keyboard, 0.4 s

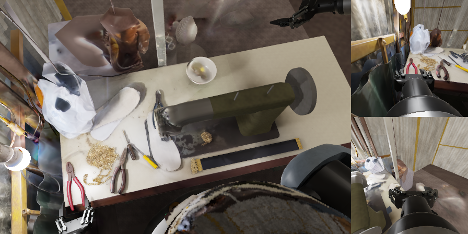R 309 642 598, -71 59 38, 45 -3 89, 103. L -329 899 55, -31 45 84, 94 0 34, 69. Camera 927, 0 93 36, 100 0 0

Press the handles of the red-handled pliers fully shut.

L> d6 r33 s16 z34
